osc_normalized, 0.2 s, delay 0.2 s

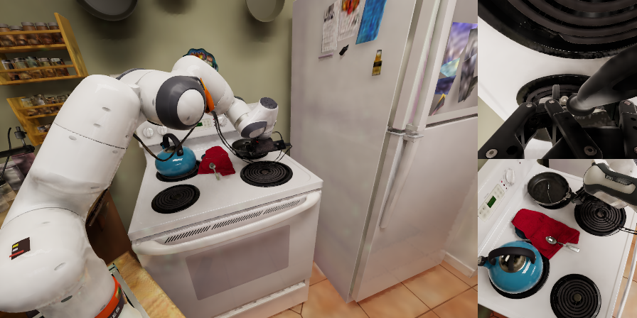R 795 115 51, 34 45 -82, -80 60 0, 52. Camera 39 -435 462, 67 60 -43, 64 -77 -9

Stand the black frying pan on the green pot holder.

[0.000, 0.000, 0.000, 0.000, 0.000, 0.000, 0.80]
